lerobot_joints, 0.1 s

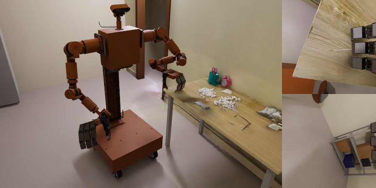R joints 109 -80 -140 -44 -98 93 150, 505 -446 16, 58 15 -80, -16 98 6, 114, tips -129 -30 147, -226 -162 111, -205 -196 107, -176 -221 95. L joints -114 -57 52 110 66 -138 52, 211 437 28, -14 -19 -97, 52 82 -24, 69, tips -134 54 133, -162 132 128, -139 161 121, -110 184 116. Torso joints 584. Base. Camera 1589 -907 987, -72 51 -47, 58 81 0
{"right_j1.pos": 109.1, "right_j2.pos": -79.6, "right_j3.pos": -139.9, "right_j4.pos": -44.4, "right_j5.pos": -98.0, "right_j6.pos": 93.3, "right_j7.pos": 150.5, "right_grip.pos": 100, "right_thumb_x.pos": -128.9, "right_thumb_y.pos": -29.8, "right_thumb_z.pos": 147.3, "right_index_x.pos": -226.0, "right_index_y.pos": -162.1, "right_index_z.pos": 111.5, "right_middle_x.pos": -204.9, "right_middle_y.pos": -195.6, "right_middle_z.pos": 107.2, "right_ring_x.pos": -176.4, "right_ring_y.pos": -221.1, "right_ring_z.pos": 94.9, "left_j1.pos": -114.3, "left_j2.pos": -57.2, "left_j3.pos": 51.7, "left_j4.pos": 109.5, "left_j5.pos": 66.0, "left_j6.pos": -138.1, "left_j7.pos": 52.0, "left_grip.pos": 57, "left_thumb_x.pos": -133.5, "left_thumb_y.pos": 54.3, "left_thumb_z.pos": 133.0, "left_index_x.pos": -161.8, "left_index_y.pos": 132.2, "left_index_z.pos": 128.3, "left_middle_x.pos": -139.0, "left_middle_y.pos": 160.6, "left_middle_z.pos": 120.6, "left_ring_x.pos": -110.4, "left_ring_y.pos": 183.8, "left_ring_z.pos": 116.2, "t1.pos": 583.8, "forward.pos": 0.0, "left.pos": 0.0, "turn_left.pos": 0.0}

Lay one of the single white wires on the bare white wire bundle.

{"right_j1.pos": 109.1, "right_j2.pos": -79.7, "right_j3.pos": -139.9, "right_j4.pos": -44.4, "right_j5.pos": -98.0, "right_j6.pos": 93.3, "right_j7.pos": 150.5, "right_grip.pos": 100, "right_thumb_x.pos": -128.9, "right_thumb_y.pos": -29.8, "right_thumb_z.pos": 147.3, "right_index_x.pos": -225.5, "right_index_y.pos": -161.8, "right_index_z.pos": 111.9, "right_middle_x.pos": -204.1, "right_middle_y.pos": -195.2, "right_middle_z.pos": 107.9, "right_ring_x.pos": -176.3, "right_ring_y.pos": -221.1, "right_ring_z.pos": 94.9, "left_j1.pos": -110.3, "left_j2.pos": -49.4, "left_j3.pos": 56.1, "left_j4.pos": 104.5, "left_j5.pos": 76.9, "left_j6.pos": -132.2, "left_j7.pos": 48.7, "left_grip.pos": 56, "left_thumb_x.pos": -133.5, "left_thumb_y.pos": 55.0, "left_thumb_z.pos": 132.6, "left_index_x.pos": -162.1, "left_index_y.pos": 132.5, "left_index_z.pos": 128.1, "left_middle_x.pos": -138.9, "left_middle_y.pos": 160.5, "left_middle_z.pos": 120.9, "left_ring_x.pos": -111.2, "left_ring_y.pos": 184.6, "left_ring_z.pos": 116.0, "t1.pos": 583.8, "forward.pos": 0.0, "left.pos": 0.0, "turn_left.pos": -0.1}
